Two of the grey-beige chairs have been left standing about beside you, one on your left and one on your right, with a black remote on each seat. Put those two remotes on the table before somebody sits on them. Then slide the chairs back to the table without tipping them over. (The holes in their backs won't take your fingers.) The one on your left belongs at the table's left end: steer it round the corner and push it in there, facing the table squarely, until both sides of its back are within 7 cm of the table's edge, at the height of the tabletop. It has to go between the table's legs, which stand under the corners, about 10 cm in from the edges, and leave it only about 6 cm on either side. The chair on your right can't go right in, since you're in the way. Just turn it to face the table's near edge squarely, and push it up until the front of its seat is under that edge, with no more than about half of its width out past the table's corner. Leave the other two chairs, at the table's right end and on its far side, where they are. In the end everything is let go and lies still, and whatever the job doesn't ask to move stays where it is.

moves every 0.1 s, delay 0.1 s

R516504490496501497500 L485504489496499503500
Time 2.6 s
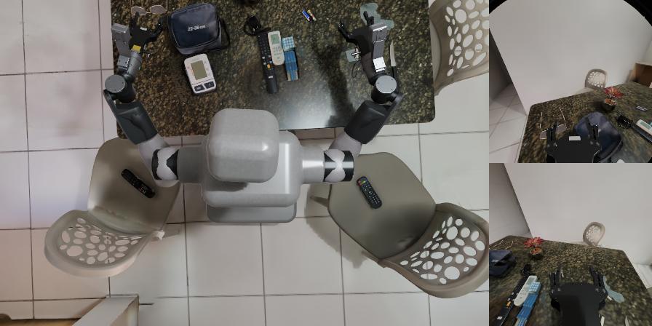C589 R581792368474528592596501527071e572818246 L419794370524529593597500475070e426816243

R533508480492501494500 L469507478492499505500
R544509475490502492500 L459508472490498507500
R545511474489502492500 L457509471489498507500
R546512472489502492500 L456511468488498507500
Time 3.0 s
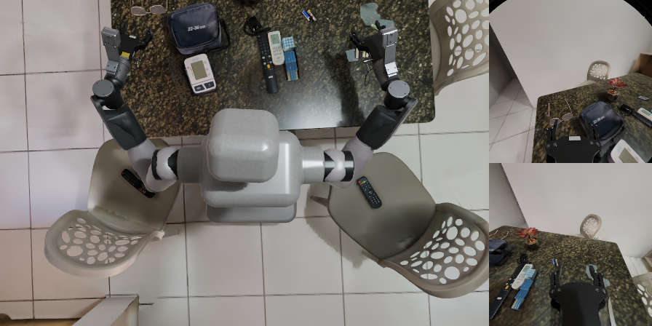C589 R595795359478542588597496526071e582813241 L405797360520543588597505476070e416811237

R548512471488503491500 L453511467488497508500
R550513468487503491500 L453511465487497508500
R550513466487502491500e537467468 L453512463486498508500
R551513464487503490500e534462464 L453512460486498509500
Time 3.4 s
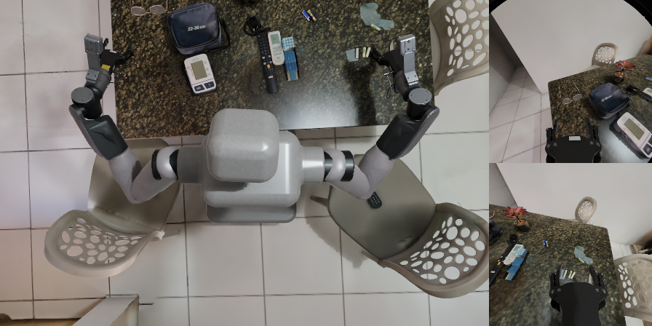C589 R611799348485556581596490525071e594806233 L389800349513557581597510477070e406803229

R550515461486503489500 L454511458486497510500
R545514458486502490500 L458511455486497509500e482462466
R543513455486503490500 L460511453486498509500e485459465
R539512452486503490500e512460465 L463512449485498509500
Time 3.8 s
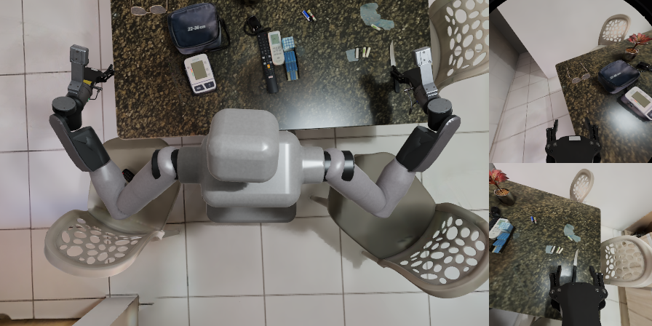C589 R632805329498573568595481524071e603791218 L370805330501574568595520477070e398789216

R535512450485502490500e509457463 L468511447485498509500
R532513444484502490500 L473510444485498509500
R528511442485503490500 L477510441485497508500e508460465
R524510440486503490500e488465464 L481509440486497508500e513457463
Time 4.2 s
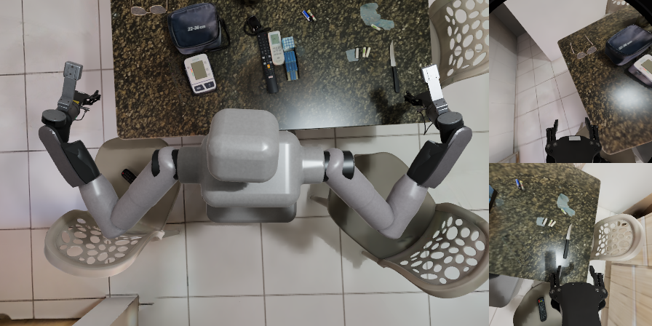C589 R643808311509584554593474525071e604779207 L359809312491584554593526475070e398778206

R519510440486502491500e485461463 L482509436485498509500
R518510435485503491500 L486509436485498509500
R516509435485503490500 L488508436485498508500
R514508437486502491500 L491507438486498508500e528473476
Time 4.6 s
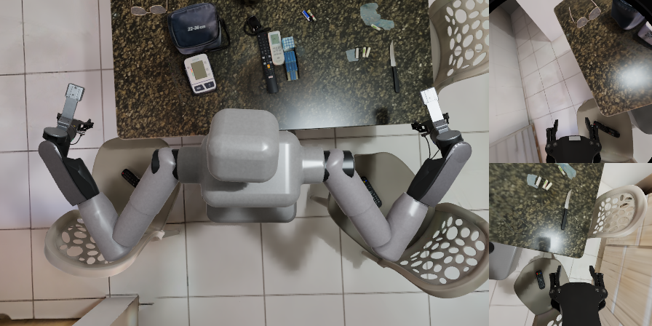C589 R651812283524591534590466528071e596766193 L351812284477591534590534471070e407763192

R512507439487502492500e472473475 L490507438487497508500
R511507440488503492500e471476478 L492507440487498507500
R511507440487502492500 L492506442487498507500
R510506444488502493500 L493505445488498507500
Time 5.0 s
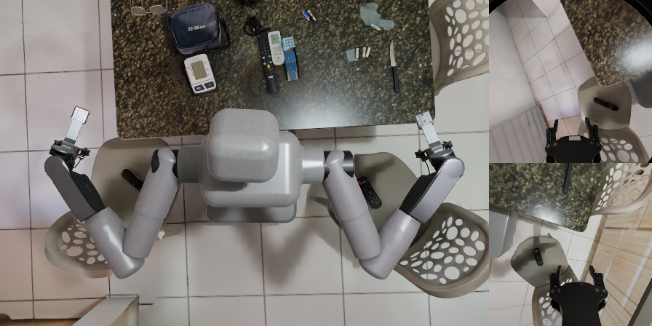C589 R655815259535592517586462533071e585758184 L346815260465592517586539467070e418756184

R509506447489503493500 L495507447489498506500e529501491
R508506450490502493500e472502490 L496507449489498505500e528508493
R507506451490502494500e473508492 L497507455491498505500
R502504474495502497500 L499504474495499503500
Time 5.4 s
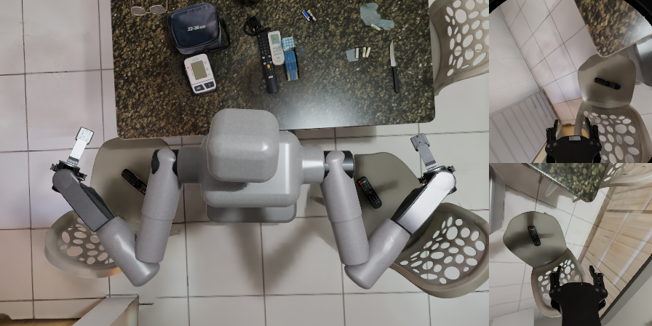C589 R659817238545590501583458537071e576755180 L342817240455589502583542462070e427754180

R499502493 L501503491
L501501499
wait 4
R496515497500499502500 L505515498502494498500
R492529494500498505500 L510529497504488496500
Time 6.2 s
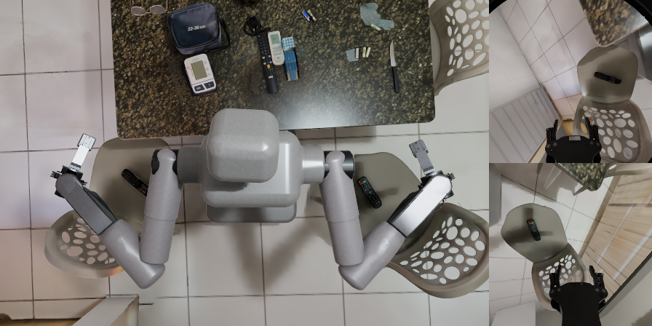C589 R658819237544590500583459538071e572757180 L343819237455590500584542465070e430756180

R490541490500499507500 L514541496506484494500
R490544489499499507500e494522502 L515545495507482494500e508534505
R487551488499498508500e494525503 L518552495508479494500e511538507
R486555490500498509500 L520556497509478493500
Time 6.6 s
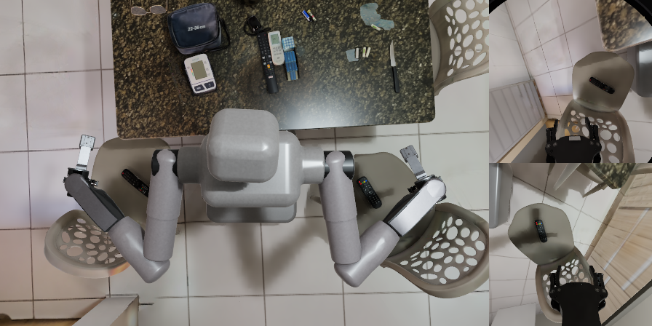C589 R655834233537593500585466540071e571761180 L348834235462592497592538487070e432764181

R486558488500498510500 L521559496509477492500
R486559487500498510500 L521561495510476492500
R485560487499498510500 L523563495510475492500
R485561487499498510500 L523563495510475492500
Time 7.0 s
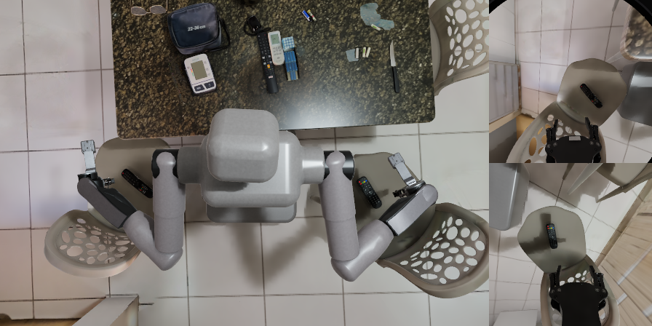C589 R648860228522597501588480544071e572770183 L356860231473596498593527527070e439782188

R486560489499497509500 L523563497510475492500
R486560488499497509500 L522562496509475492500
R487559490499498509500 L520561497509477493500e513531527
R488558490499498508500 L518559497508478494500e509526527
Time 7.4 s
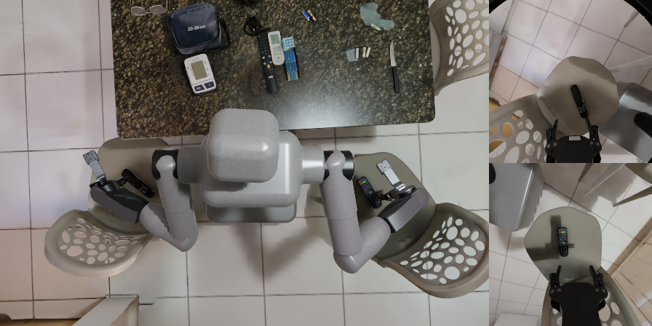C589 R643881224511599500588490547071e576776186 L363882229482598502582514555070e446795196

R490554493500498507500 L515555496506482494500
R491551493500499506500 L512553500506485495500
R495545496500499504500 L507546501505489497500
R496540498 L505541502504492497500
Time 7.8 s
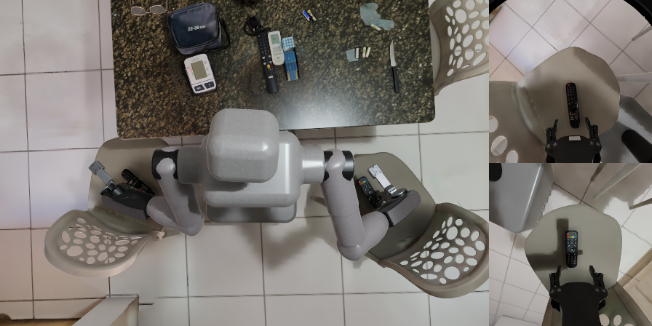C589 R639902220502600500587498550071e580786193 L369903228488599506568504573070e448804206

R498534500500500502500 L501534502502495498500
R498530500 L497529503501497499500
R501516502 L498517503e490503504
R500505501 L498505502e494499498
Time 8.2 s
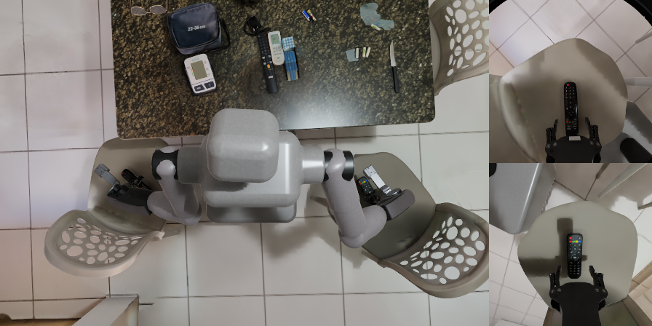C589 R638916220500600500587500550071e583792200 L370917228490599508562499578070e445809212

hold
hold
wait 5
R500507500 L499506500
R500513500 L498513501
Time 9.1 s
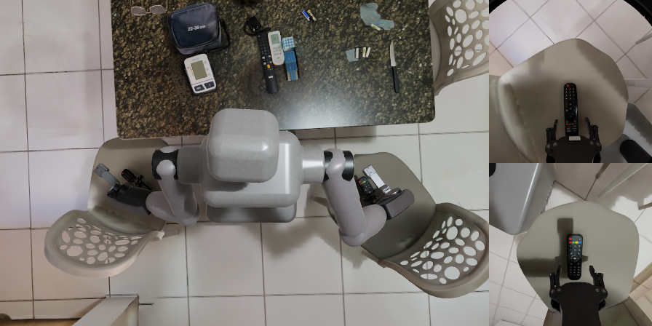C589 R638916220500600500587500550071e584793202 L369917228490599508563500578070e444809213

R499519501 L498519503
R500521502 L498521504500499500500
R499520502 L499519503
R499517502 L498517504
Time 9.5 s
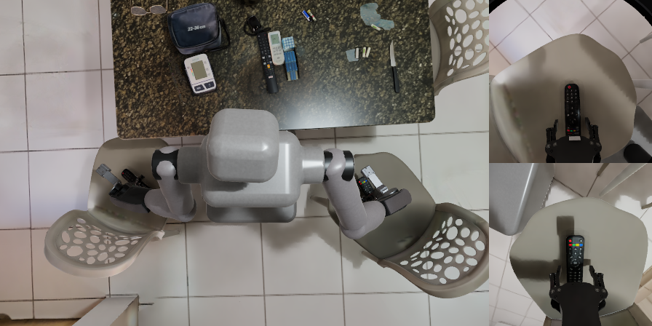C589 R638923219500600500587500550071e586797207 L368924228490599507562500578070e440810216

R499513501 L498513503
R500510501 L499509503
R500505501500500500460 L500505503501500500460e495499499
R499502501500500500460 L500502502501500500460e497498497
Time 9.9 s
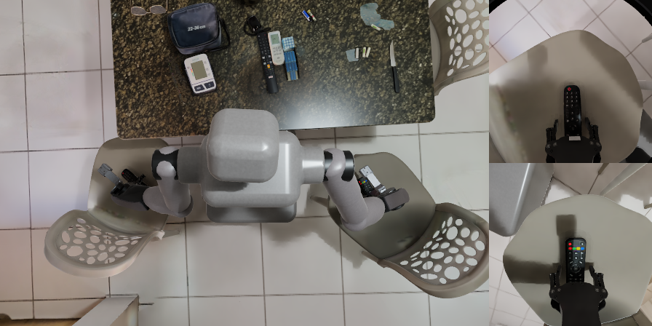C589 R638928220500600500587500550059e587800212 L368929229490599509561499579059e437811219

R499500500500500500460 L500500499499501500460
R499500500499500500460 L500500499500500500460
R499500500499500500460 L500500500500500500460
R499501499500500500460 L500500500500500500460
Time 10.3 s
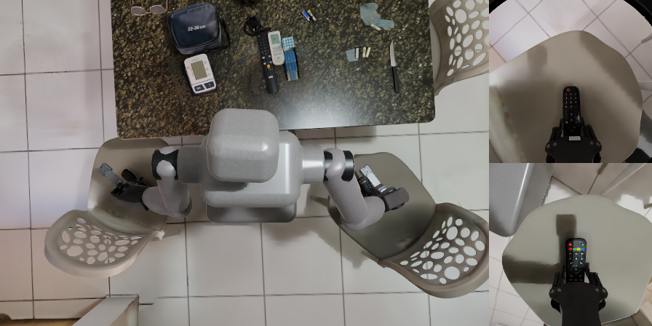C589 R638928220500600500587500550048e587800212 L368929229490599508562500578043e436811218

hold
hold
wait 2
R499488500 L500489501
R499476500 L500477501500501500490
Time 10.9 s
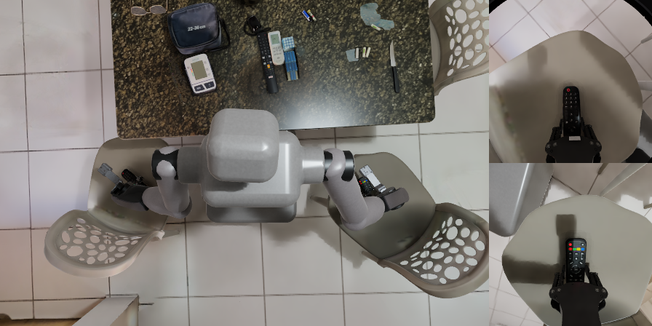C589 R637927220500600500587500550048e586798209 L368928229490599508562500579043e438810216

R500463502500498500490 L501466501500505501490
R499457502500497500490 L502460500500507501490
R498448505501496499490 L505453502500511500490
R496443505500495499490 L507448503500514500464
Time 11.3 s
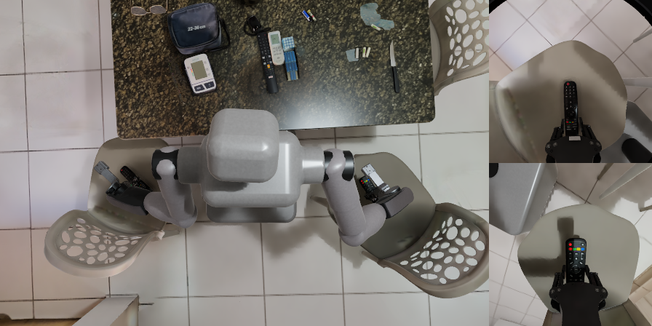C589 R636911222499600500585501552048e582790198 L369912231491599510569499572017e442804207

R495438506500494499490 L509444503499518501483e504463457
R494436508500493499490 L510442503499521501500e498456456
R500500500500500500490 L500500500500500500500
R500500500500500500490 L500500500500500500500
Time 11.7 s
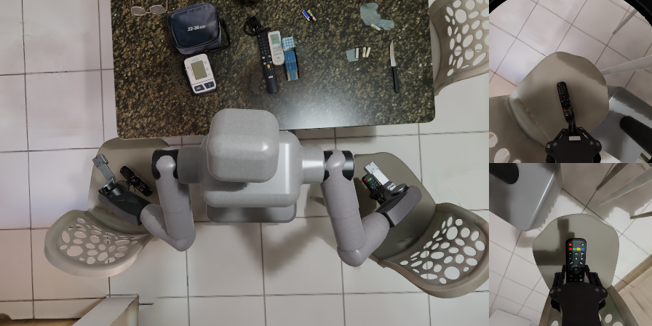C589 R635893224500600500582500557048e579780189 L370896232492599511581500559000e444794195

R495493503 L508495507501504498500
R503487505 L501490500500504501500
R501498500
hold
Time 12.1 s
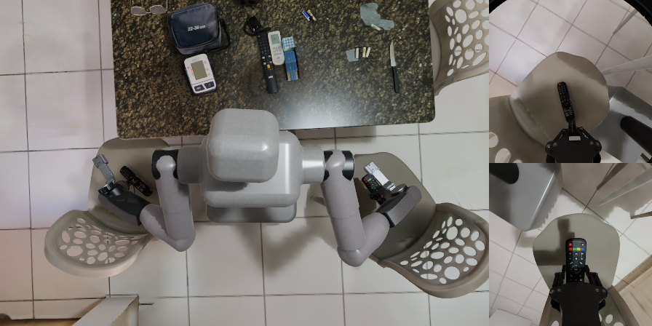C589 R634893224499600499582501557048e579780189 L371895233492599512582500557000e443794196

hold
hold
L499510499500497500540
L497520498499494500540
L496527499500491499540
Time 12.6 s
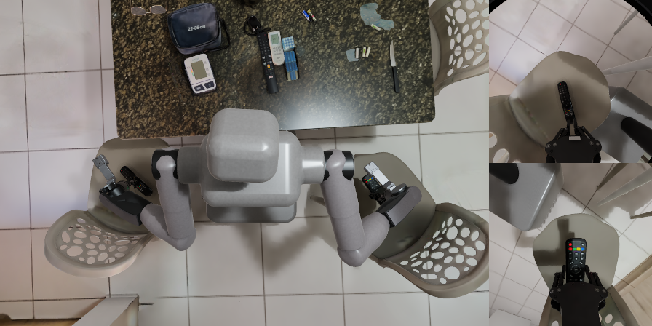C589 R634892224499600500582501557048e579780189 L371899232492599510580500560027e443796197

L494528499500491499540
L492528499500491500530e490513515
L492528500501491500517e489512515
L495527499500492500505
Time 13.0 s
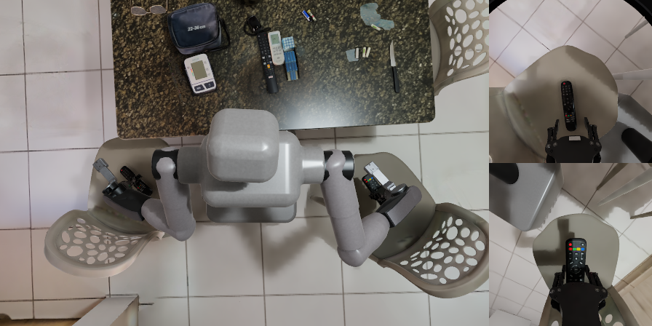C589 R634892224499600500582501557048e579780189 L369909231491599509572500569067e441801203

L495526500500492500500
L496515502500496500500
L497504502
L497499501
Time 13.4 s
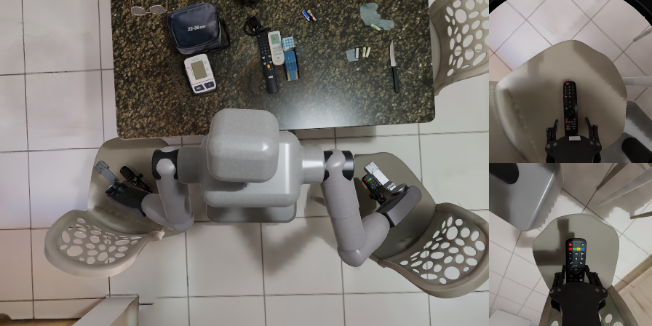C589 R634892224499600500582501557048e579780189 L368917230491599508567500575069e439805208

L498499501
L498500500
L498500500
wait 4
L499506501
L498512501
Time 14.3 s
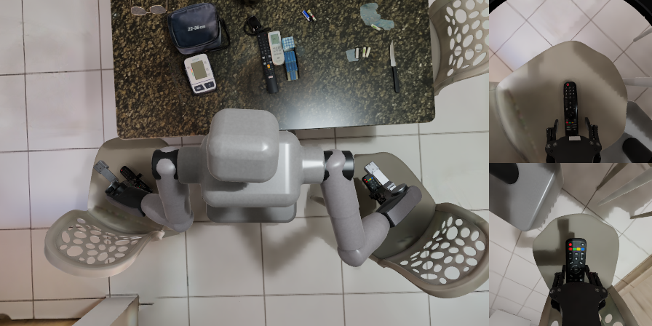C589 R634892224499600500582501557048e579780189 L367917230490599508567500575069e439806209

L499518502501499500500
L499521503
L500521503
L500518503
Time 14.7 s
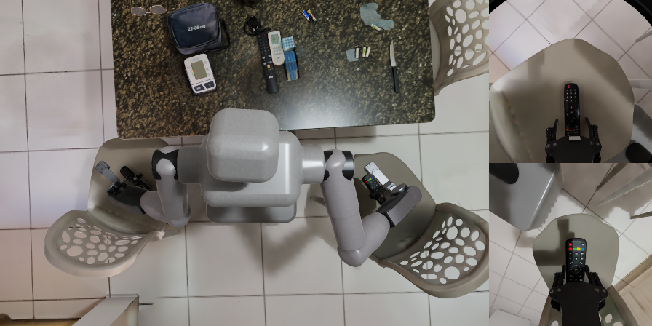C589 R634892224499600500582501557048e579780189 L366924231490599509566500575069e436808212

L501514502
L501510501
L500505501499500499460
L501502501499500499460
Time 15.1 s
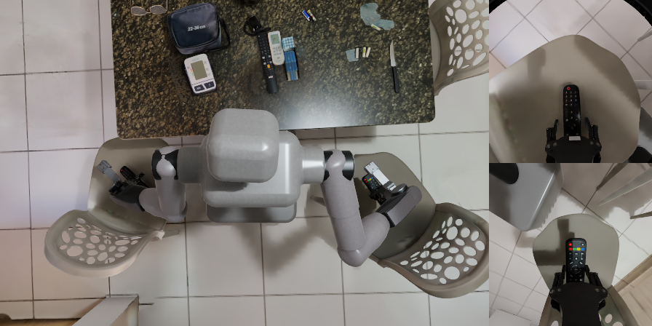C589 R634892224499600500582501557048e579780189 L366929231490599509566500575058e433809216

L501501501500500500460
L502501500500500500460
L502501500500500500460
L503501500500500499460
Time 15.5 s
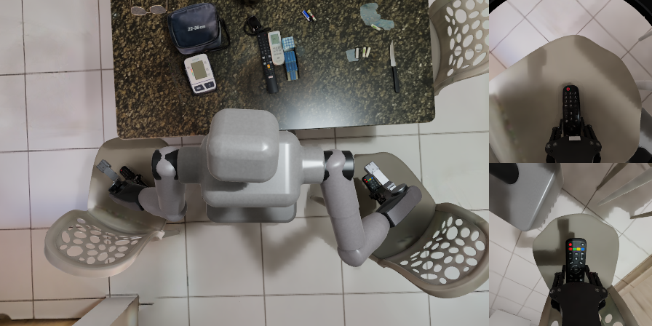C589 R634892224499600500582501557048e579779189 L365929232490599509566500575043e433809216

L502501500
L502501500
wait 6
R499490500 L502488500
R499479501 L502476500500502500490
R498469501500499500490 L500463500500505501490
R497465502 L501456499500507501490
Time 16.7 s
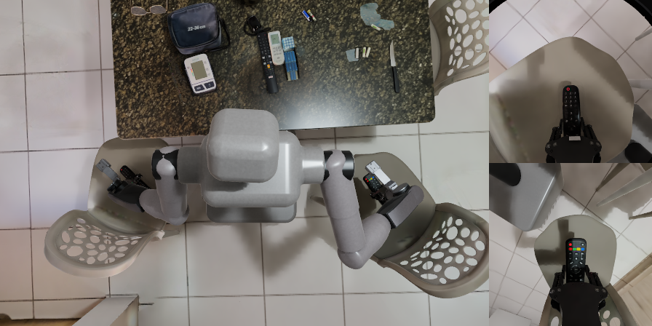C589 R633885225499600500582501558048e578776187 L367921232492599509568499574043e436806210

R495458505500497499490 L503448501500512501490
R493454507500496499490 L505443501500516501490
R490450509500495500490 L507438501499520502490
R489448511499494499490 L509436501499522501490e496450457
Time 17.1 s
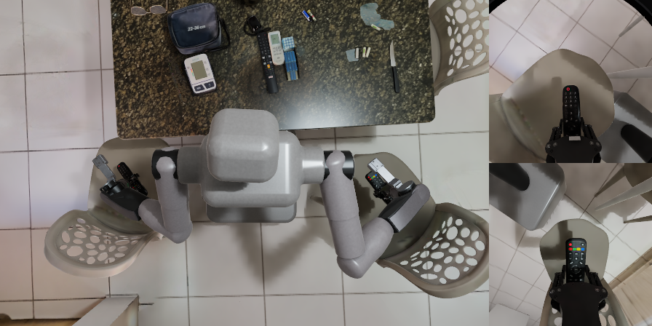C589 R630867229498600500579501562048e575767183 L370899234493599512582499558043e439794197

R489449514499493499490 L510435502499524501490e490443460
R488450517500493499490 L508433501498525501490
R488456521500494499490 L509434503499525501490
R487461525500493499490 L507433503499525502490
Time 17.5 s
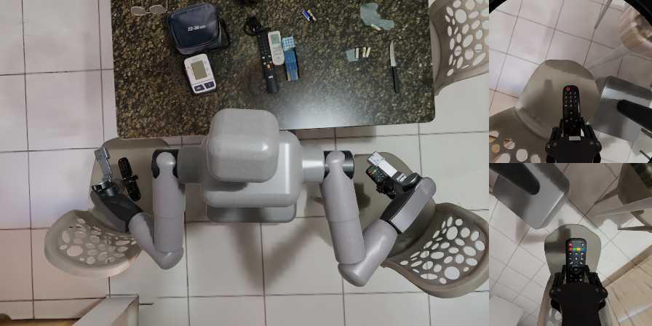C589 R626849235499600500574501568048e575759181 L375877236498599513595498532043e437776185

R487470534500493499490 L508435505499524502490
R487477541500493499490 L508437508499524502490
R486485549501492500490 L509444515499525501490e501471495
R486489552500492500490 L510450521499525501490e499482498
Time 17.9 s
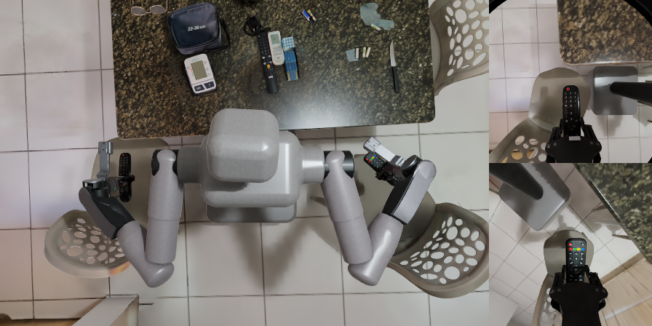C589 R620837252499600500567500574048e584756184 L380850239503599512600498493043e434756179

R485492554500492499490 L510461536501524502490
R484493555500491499490 L511470542500524502490
R483495556500491500490 L515479553500525501490
R484495556500492500490 L516484558500525501490e450508516
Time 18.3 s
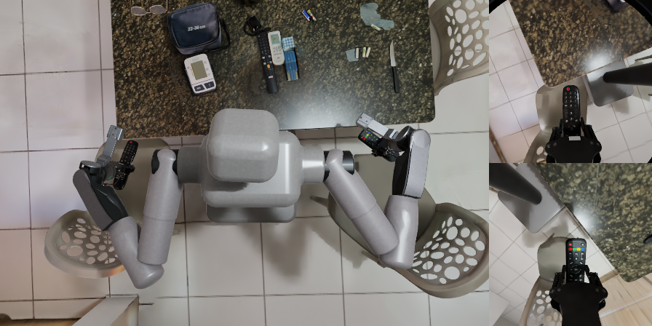C589 R615835271500600499560500580048e601755194 L385838253505599512594499466043e427752181

R486497555501492500490 L516489562501525501490e442512524
R487499553501492500490 L515491565502525501490
R489503550500493500490 L515495562501524500490
R490506548500494499490 L515498560500523500490
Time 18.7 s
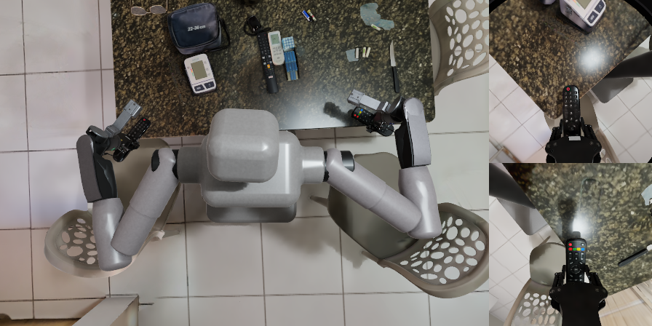C589 R610834292500600500552501585048e617755214 L392834276509599510577500437043e405755191

R492509543501495499490 L511503555500521500490
R493512539501495500490 L510507552500520500490
R495514532500496500490 L507511544501518501490
R497515528500496499490 L505513539501516501490
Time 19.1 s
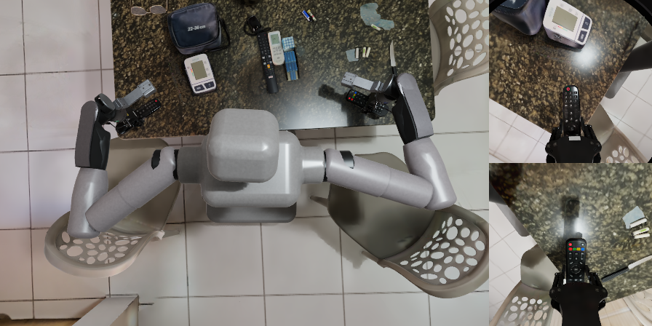C589 R606839310499600500545500589048e626753234 L398837299511599507554500416043e385756213

R498515520 L504514529500511500490
R499514514 L502515523500509500490
R500513507500499500490 L501514513500506500490
R502513504 L501514508500503500490
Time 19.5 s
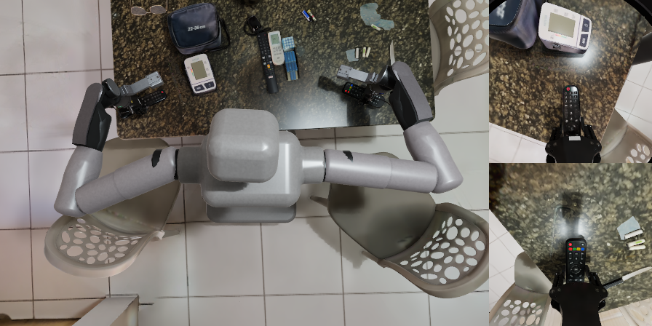C589 R605844316500600500543500590048e627751243 L399842308512599506544500410043e378756225

R502512501 L501512504
R502511500 L501511502
R501507500 L501506502
R501503500 L501501501
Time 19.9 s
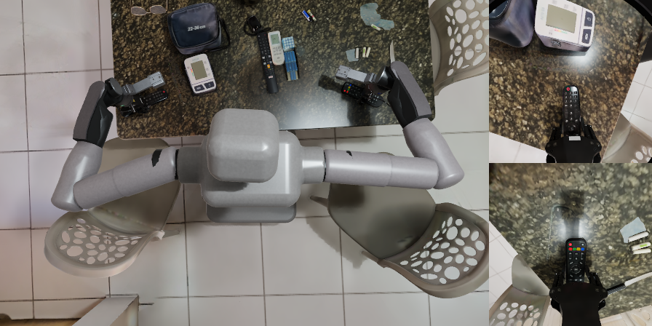C589 R605848317500600501543500590048e628750246 L399847309512599506543500410044e377755229

hold
R502501499
R502501499
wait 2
R501500499499500499524 L500500500500501500528
R501500500500500499524 L500500500500501500528
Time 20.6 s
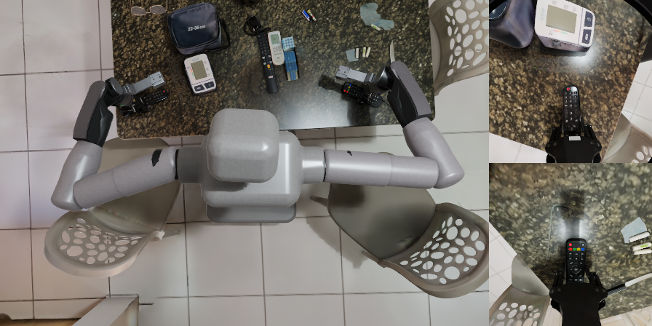C589 R606849317500600500543500590049e628750246 L399847309512599506542500409044e377755229

R500492501500500500521 L498489501500500501524
R500484501500500500506 L495477502501499501508
R500478502 L491468506504498501500
R501477502502501500500 L487465508506497501500
